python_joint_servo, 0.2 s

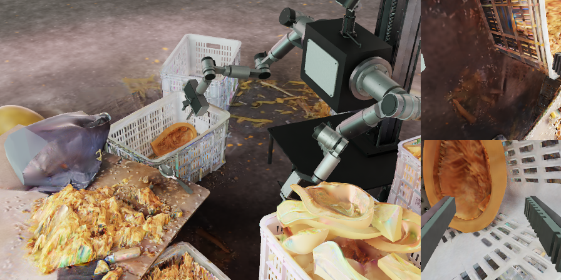R joints 116 -60 -94 -77 3 86 -17, 427 -614 246, 25 -45 -86, 14 -86 50, 49. L joints -107 -127 76 -140 33 110 -50, 394 404 418, 53 1 -85, 85 -2 53, 92. Camera 1018 1494 1583, -27 -78 -56, -95 32 0
right.servo_j([2.032, -1.053, -1.643, -1.343, 0.048, 1.501, -0.291])
right.gripper.move(0.049)
left.servo_j([-1.875, -2.222, 1.326, -2.443, 0.577, 1.911, -0.867])
left.gripper.move(0.092)

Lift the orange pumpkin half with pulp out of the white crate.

right.servo_j([2.041, -1.049, -1.643, -1.238, 0.056, 1.419, -0.302])
right.gripper.move(0.048)
